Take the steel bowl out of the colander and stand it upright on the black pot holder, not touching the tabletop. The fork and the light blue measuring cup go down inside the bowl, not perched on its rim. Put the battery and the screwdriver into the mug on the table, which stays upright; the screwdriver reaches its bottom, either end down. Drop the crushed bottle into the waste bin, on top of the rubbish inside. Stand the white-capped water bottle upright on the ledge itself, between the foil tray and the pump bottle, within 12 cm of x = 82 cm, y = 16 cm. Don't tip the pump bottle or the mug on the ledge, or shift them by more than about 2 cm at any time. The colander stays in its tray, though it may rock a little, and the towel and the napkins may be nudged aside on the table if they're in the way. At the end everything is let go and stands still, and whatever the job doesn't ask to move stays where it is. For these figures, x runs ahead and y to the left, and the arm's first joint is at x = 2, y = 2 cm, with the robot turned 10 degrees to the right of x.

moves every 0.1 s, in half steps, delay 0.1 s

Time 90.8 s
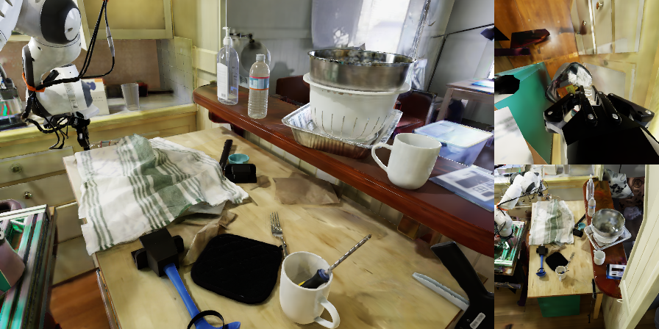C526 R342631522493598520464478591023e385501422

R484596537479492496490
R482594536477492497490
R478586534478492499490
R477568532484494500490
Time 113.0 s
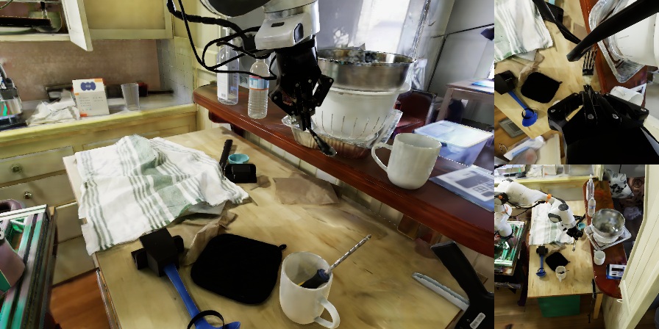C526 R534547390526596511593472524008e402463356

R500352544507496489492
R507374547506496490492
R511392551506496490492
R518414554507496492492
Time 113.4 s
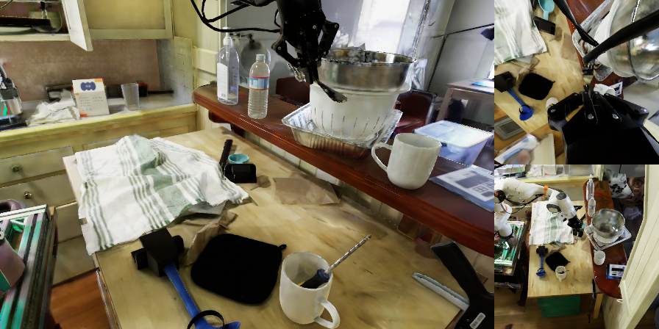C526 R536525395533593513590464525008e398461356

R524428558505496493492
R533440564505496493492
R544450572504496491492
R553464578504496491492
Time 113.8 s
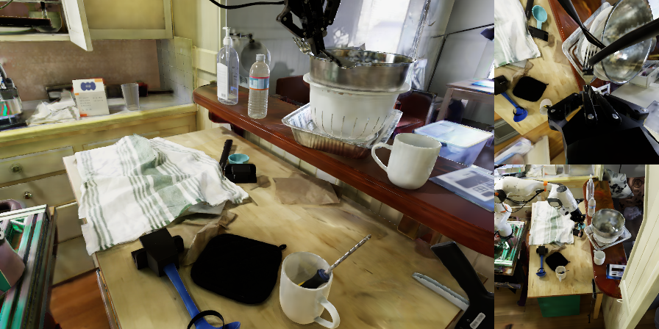C526 R539513403538591516587458525008e399462357

R557474582504496491492
R563484584504496491492
R567490586504496491492
R572494588504496491492
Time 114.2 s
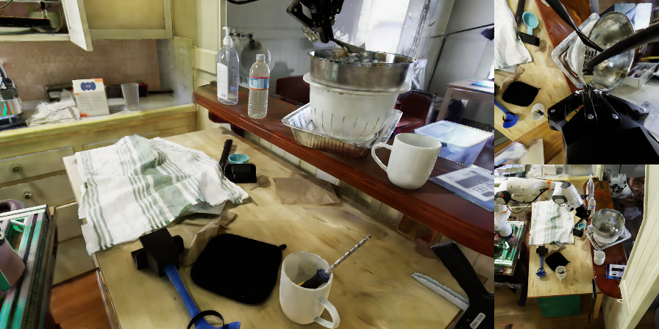C526 R546509413542589518585454526008e406465360

R573496589506496490492
R576498590505498488492
R575498593505498488492
R577504592505496485492
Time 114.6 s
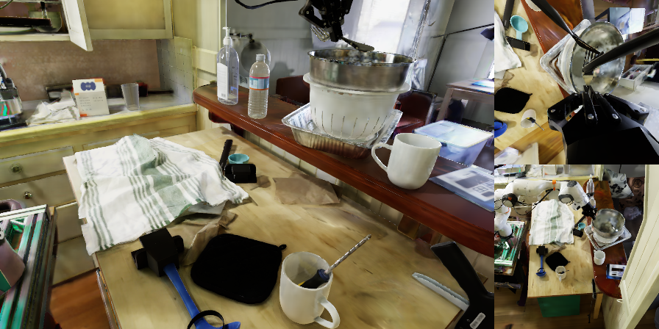C526 R554509423545587520583451526008e414470365

R577510592505496485492
R576526586506496487492
R574538579506496490492
R569554566504498491492
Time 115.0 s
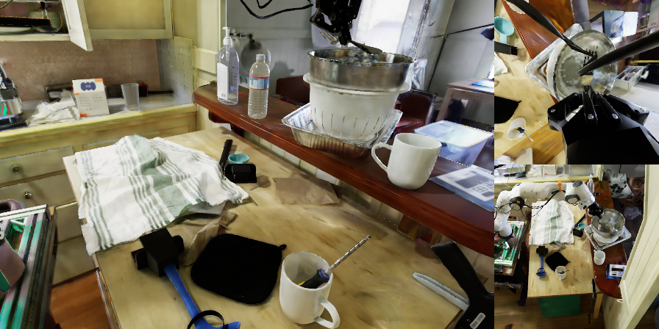C526 R562512434548585522581448526008e423477370

R563564556502498492492
R557568546502498492492
R548564539501498495492
R538550533501498495492
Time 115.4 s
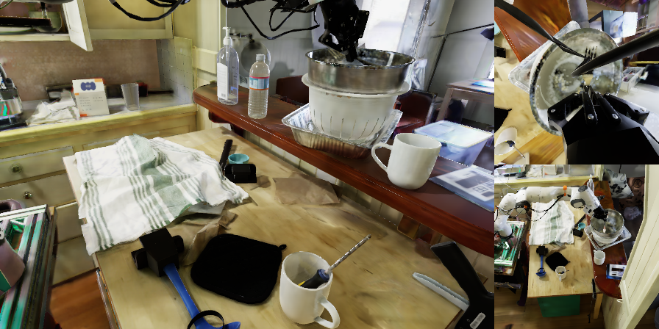C526 R570523439549585522581447526008e431485373

R533538532500498493492
R527530530500498493492
R523524528500498493492
R520520526500498493492
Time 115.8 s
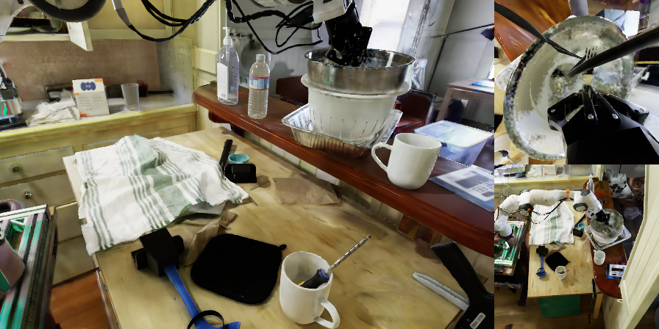C526 R574530441548585523581447526008e434490375

R519516524500498493492
R516514523500498493492
R516512523500498493492
R514514524500498493492
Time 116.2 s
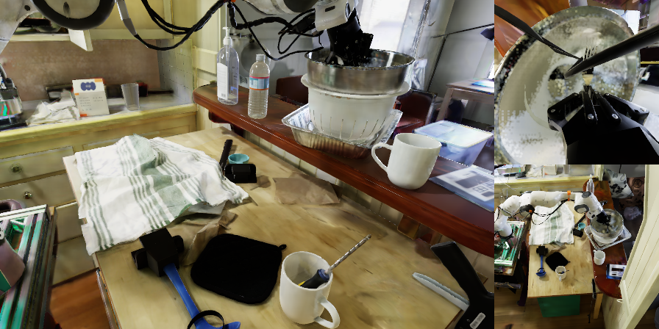C526 R575534442549584523581447526008e436492376

R513512522500498493492
R512508521499498494492
R509502520499498494492
R508498518499498494492
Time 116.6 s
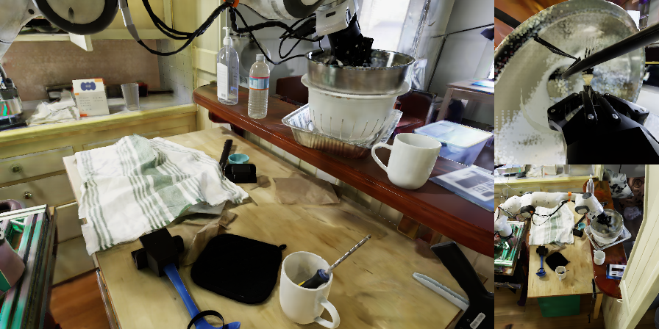C526 R576536443549584523580446526008e437494376

R507498517
R505498516
R505498516
R504498514
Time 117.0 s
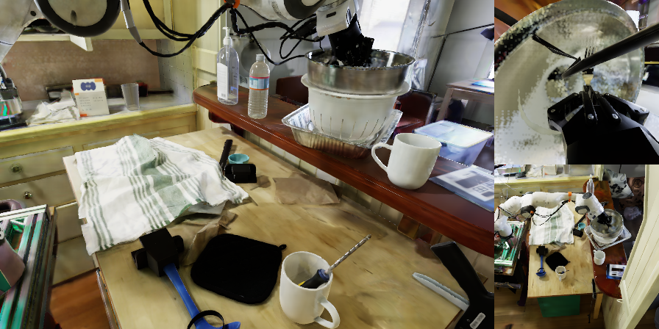C526 R577536443549584523580446526008e437494377

R503500512
R501500506
hold
hold
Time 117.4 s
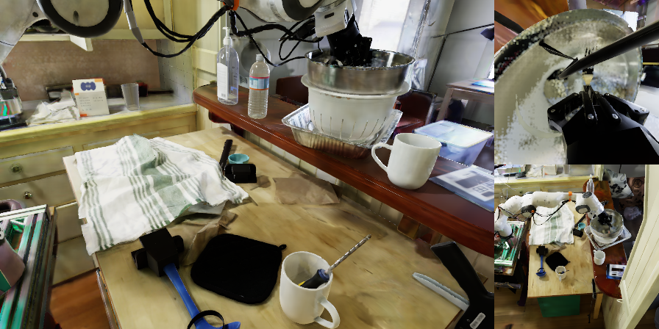C526 R577536445551583523579444527008e437495378

hold
hold
hold
hold
R497500499501500502514
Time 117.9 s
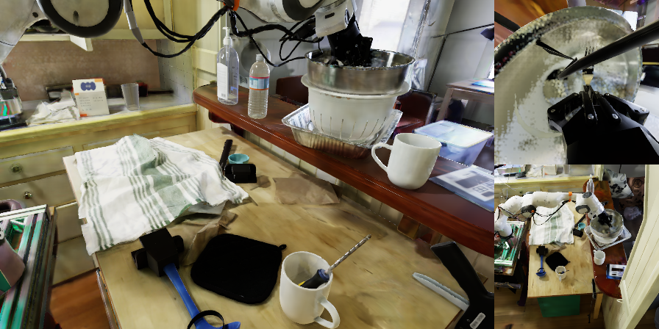C526 R578536445551583523579444527008e437495378

R497500499501500502509
R494486497501500502509
R488474495
R481452491
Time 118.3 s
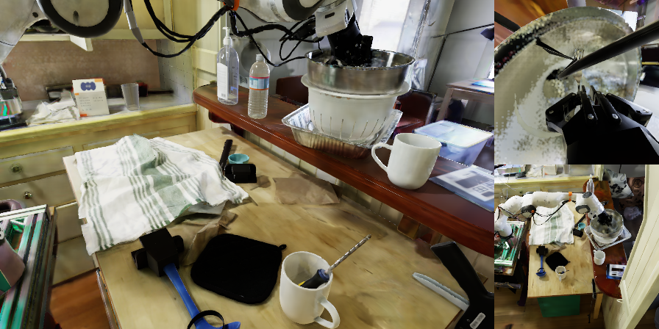C526 R578535445551583523578444527017e437495378

R470434488
R456406480
R441388474500500507500
R430394464498500508500
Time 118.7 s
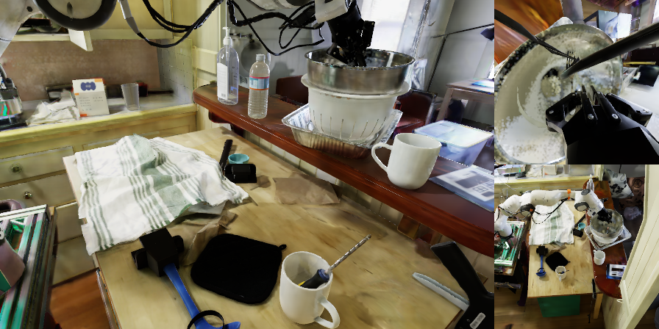C526 R577525444554581524577442526017e435492377

R425408458497498511500
R416438447491490519510
R406464439484484528510
R401484433480478530514
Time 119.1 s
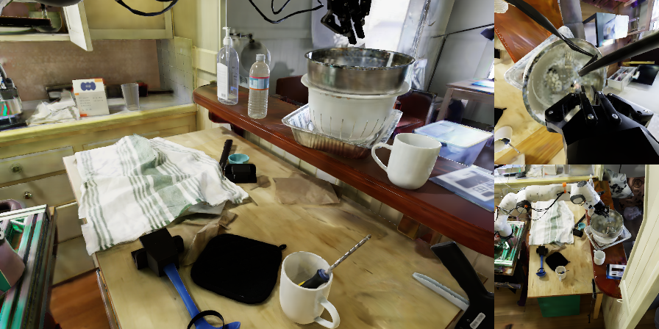C526 R569510439551583523578444527023e430485374

R401492433480474530507
R421500451486478524506
R425504456488480523513
R428508461487482521513
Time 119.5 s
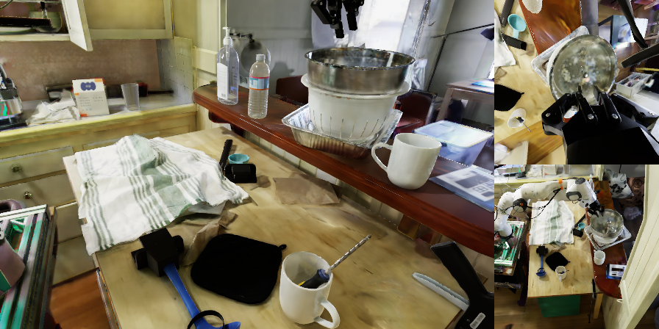C526 R560506431540589520581455537034e427480371

R428508461487482521513
R436506466491484519506
R441504470491486517500
R447504473493486516500
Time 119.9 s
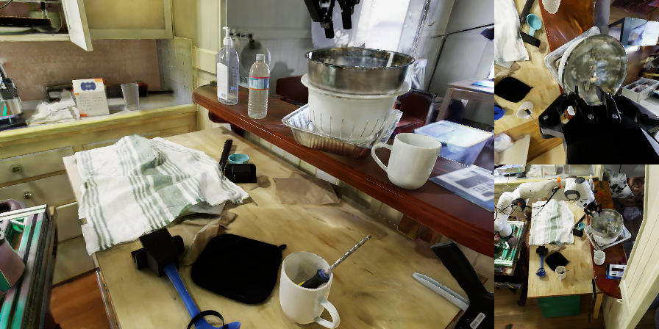C526 R554507427533593517582463544047e426479370

R451504475495488515500
R452504477495488512500
R455502478495490512500
R453502479495490512500
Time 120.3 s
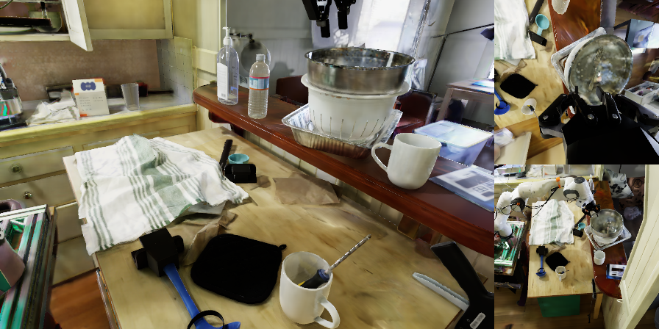C526 R551507424529594516582467547047e425478369

R453502479495490512500
R458504483495490512500
R464504486497492511500
R468504489498492508500
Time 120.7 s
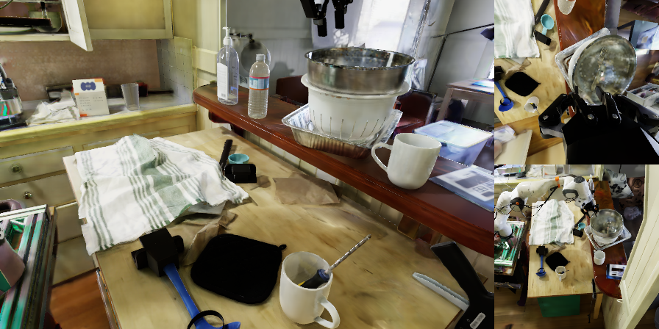C526 R549506422527595515582469549047e424477369

R472504491500494507500
R472504491500494507500
R472504491500494507500
R474502492500494507500
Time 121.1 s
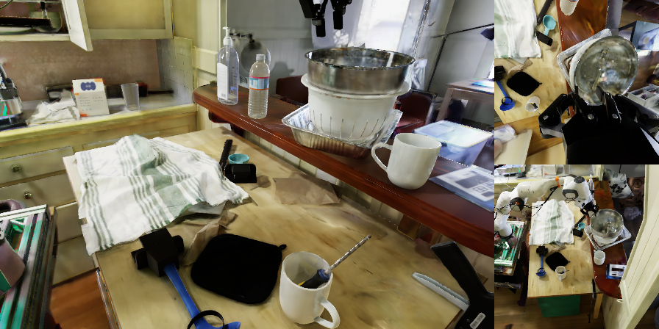C526 R548507422526596515581470550047e424477368

R483500494
R489500497
hold
hold
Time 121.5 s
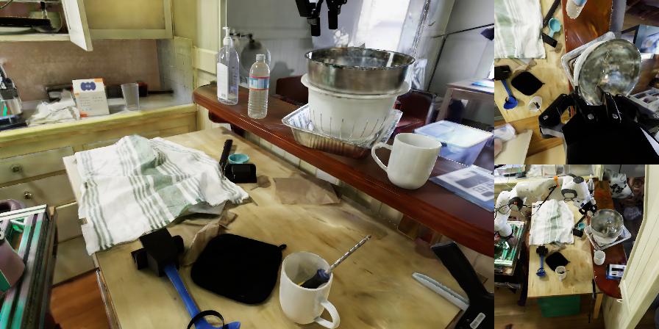C526 R545506421523596515581473552047e423476367

R503502501
R504500500
R504500500
R504500500
R505500501
R505500501
R505500501
R505500501
R505500501
R505500501
R505500501
R505500501
R505500501
R505500501
R504520500502500496492
R504540500503500494492
